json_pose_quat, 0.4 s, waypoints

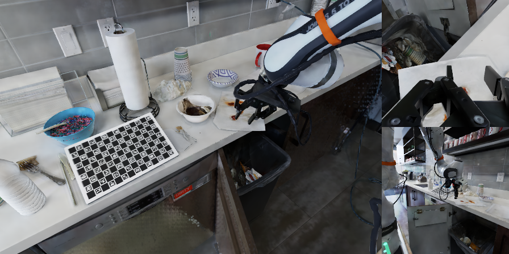R 573 73 63, 27 27 -92, 60 70 38, 47. Camera 167 508 525, 66 -37 -65, -52 -85 -5
{"arm": {"position": [0.573, 0.073, 0.063], "rotation": [0.080, 0.343, 0.919, 0.177], "gripper": 0.047}}

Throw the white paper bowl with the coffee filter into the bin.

{"arm": {"position": [0.638, 0.090, 0.094], "rotation": [0.068, 0.362, 0.910, 0.189]}}
